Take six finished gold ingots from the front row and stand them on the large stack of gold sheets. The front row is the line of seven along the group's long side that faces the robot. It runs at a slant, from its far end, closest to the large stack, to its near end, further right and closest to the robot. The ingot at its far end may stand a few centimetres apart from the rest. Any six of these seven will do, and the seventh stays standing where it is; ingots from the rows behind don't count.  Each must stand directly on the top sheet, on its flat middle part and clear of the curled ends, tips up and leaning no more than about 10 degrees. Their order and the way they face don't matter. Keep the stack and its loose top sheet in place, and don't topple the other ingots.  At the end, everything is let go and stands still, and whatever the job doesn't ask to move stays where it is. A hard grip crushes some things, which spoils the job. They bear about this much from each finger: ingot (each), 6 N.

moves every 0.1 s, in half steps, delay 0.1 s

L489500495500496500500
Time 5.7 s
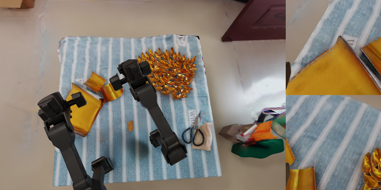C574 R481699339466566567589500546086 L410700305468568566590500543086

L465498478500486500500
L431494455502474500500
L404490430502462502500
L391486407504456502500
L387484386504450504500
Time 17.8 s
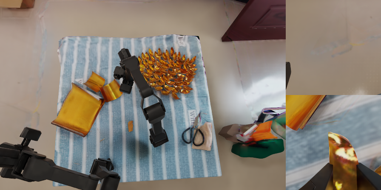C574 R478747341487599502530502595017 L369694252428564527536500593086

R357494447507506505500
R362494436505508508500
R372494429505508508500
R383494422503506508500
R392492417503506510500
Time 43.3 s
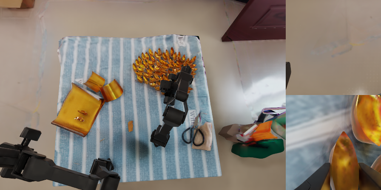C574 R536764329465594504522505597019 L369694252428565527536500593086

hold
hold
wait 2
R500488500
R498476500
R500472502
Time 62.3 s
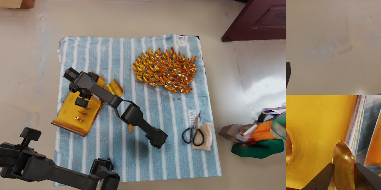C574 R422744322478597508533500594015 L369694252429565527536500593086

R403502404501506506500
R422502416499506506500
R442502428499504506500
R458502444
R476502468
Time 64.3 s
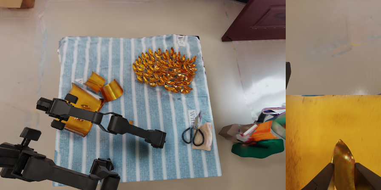C574 R394750297473596510537501593015 L369694252428565527536500593086

R486522500
R488526499
R488526499
R494528499
R498530498
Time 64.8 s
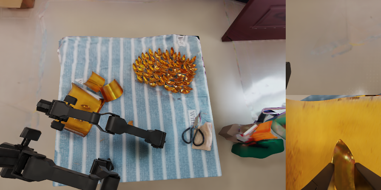C574 R391756297473596510537501593015 L369694252428565527536500593086

R500526500
R500520500
R502512502500502500513
R502506500500500500513
R500500500500500502506
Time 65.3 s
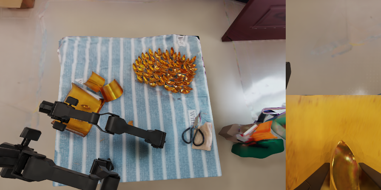C574 R392761297473596510538501593026 L369694252428565527536500593086

hold
hold
hold
hold
R498488498
R500474500
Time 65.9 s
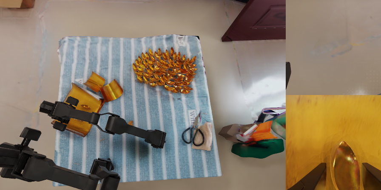C574 R392760297473596510538501593028 L369694252428564527536500593086

R500472500
R504476502
R508474503
R510472503
R510472501
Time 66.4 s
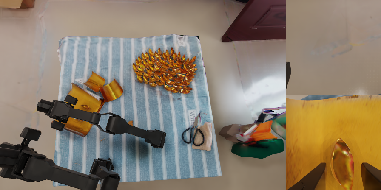C574 R392754297473596510538501593028 L369694252428564527536500593086

R512472501
R516476500
R521478504
R525482503
R525482503
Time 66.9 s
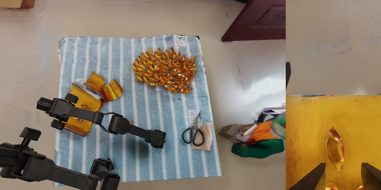C574 R396747297473596511538501592028 L369694252428564527536500593086

R522480502
R514490502
R504496502
hold
hold
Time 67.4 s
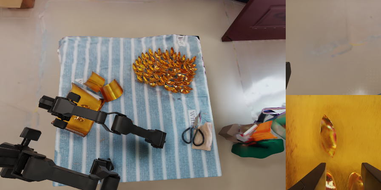C574 R399744298473596511538501592028 L369694252428565527536500593086

hold
R505502508
R517502528500500498500
R536504554500502496500
R557504582
R579508602499504494500
R601508614499504494500
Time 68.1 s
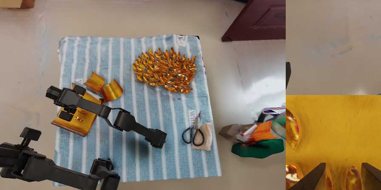C574 R408745310475596510539501592028 L369694252429565527536500593086

R621510618499504494500
R641512615498504496500
R661512609498506496500
R673514594498506498500
R682512579498506500500
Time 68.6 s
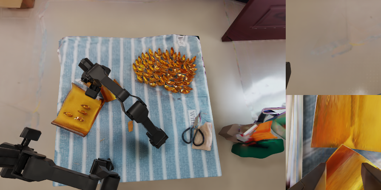C574 R442747339478597509543502590028 L369694252429565527536500593086

R685514558498506502500
R685516538498508502500
R677518517500506502500
R665516500500506504500
R649516486500506504500
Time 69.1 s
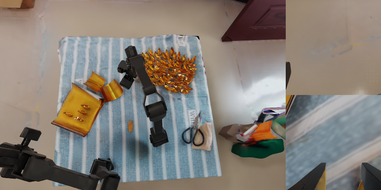C574 R486750349475596509549505587028 L369694252429565527536500593086

R632516476502506504500
R613514470504506504500
R591512468504504504500
R571510470502504504500
R550508476
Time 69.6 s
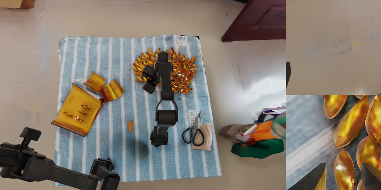C574 R515753343471595512553505585028 L369694252429565527536500593086

R529506485
R510502495
hold
hold
hold
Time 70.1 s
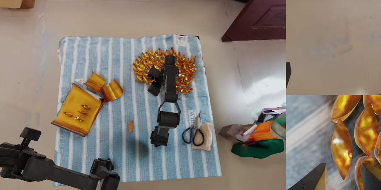C574 R520754341470595513553505584028 L369694252429565527536500593086

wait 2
R494506503
R491514507
R487520509
R489524507
R490524505502498500500
R492526503
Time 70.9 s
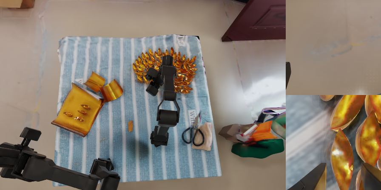C574 R518758342470594514553505585028 L369694252429565527536500593086

R494524503
R496524502
R498522500
R500518498
R500510500498500500489
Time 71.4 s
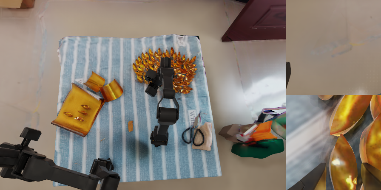C574 R517763343470594514552504585028 L369694252429565527536500593086

R500506500498500500489
hold
hold
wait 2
R500490498
R500476500
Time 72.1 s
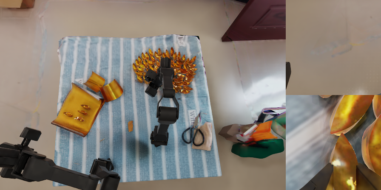C574 R517764343470594513552505585016 L369694252428565527536500593086

R498470502
R496470498
R493472495
R493470493
R493470493
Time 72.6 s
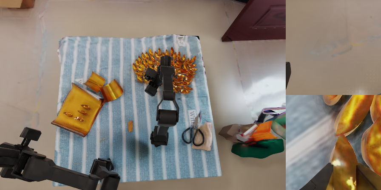C574 R516757342470595513552505585016 L369694252428565527536500593086

R493470495
R494476497
R491478493
R489478489
R487474487
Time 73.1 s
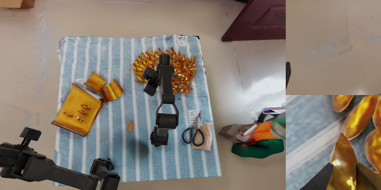C574 R514751340470595513552505585016 L369694252428565527536500593086

R484478486
R485478488
R489484491
R496490496
R500496500
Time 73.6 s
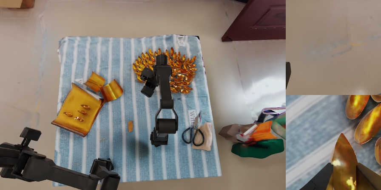C574 R511746338470595513552505585016 L369694252428565527536500593086

hold
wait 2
R494498503
R479496510
R456494519498498498500
R433492527498496496500
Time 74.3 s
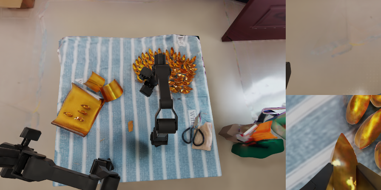C574 R508746339471595513552504585016 L369694252428565527536500593086

R409490532498494496500
R386490528498494496500
R361490521498494498500
R344492509498494498500
R326492495500492498500
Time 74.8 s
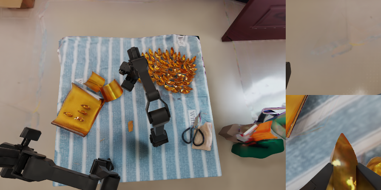C574 R481743345474596510548504588016 L369694252428565527536500593086

R316496474500492498500
R312498452502492500500
R316500433502494500500
R326500414500494502500
R340502401500494504500
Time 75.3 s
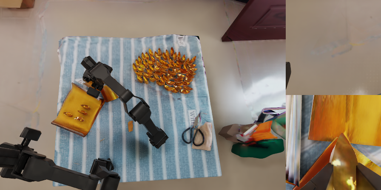C574 R436743334475596510542502591016 L369694252428565527536500593086

R360506397500496504500
R383506400500496504500
R410504411
R436504432500498502500
R463502460
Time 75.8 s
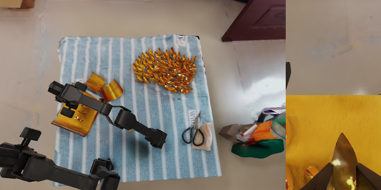C574 R406744310473596509538502593016 L369694252428564527536500593086

R486502483
R498502498
hold
hold
hold
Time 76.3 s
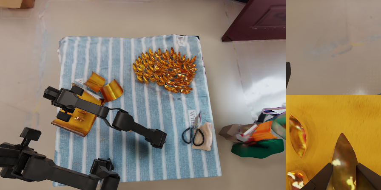C574 R403745307473596510538501593016 L369694252429565527536500593086

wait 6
R492508499
R483516496
R479520496
R478520498
R479520496
R480520498
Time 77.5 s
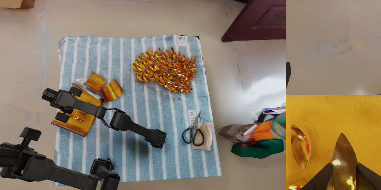C574 R399749306473596510538501593016 L369694252429565527536500593086

R482524498
R486526498
R488524499
R488524497
R494528499
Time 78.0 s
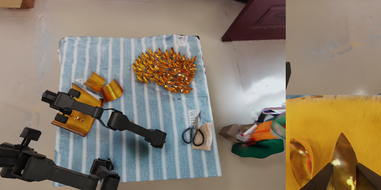C574 R396755306473596510538501593016 L369694252429565527536500593086

R496528498
R500526500
R500520500
R500510500500500500513
R500504500500500500513
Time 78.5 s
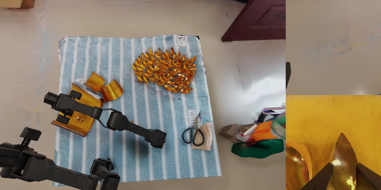C574 R395761306473596510538501593020 L369694252428565527536500593086

R500502500500500500506
hold
hold
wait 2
R500488500
R500476500
